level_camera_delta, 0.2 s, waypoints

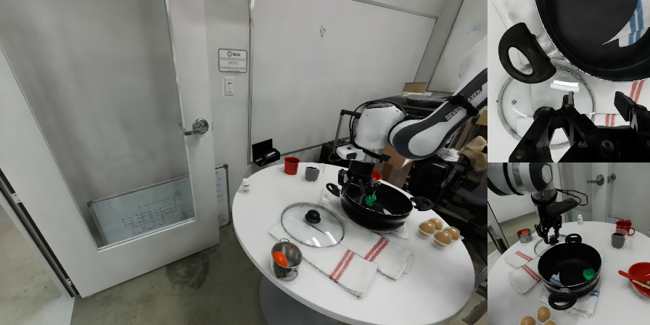R 413 450 597, 0 100 -2, 65 -2 -76, 56. Camera 582, 0 45 89, 100 -1 0

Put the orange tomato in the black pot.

R466494477502512500499
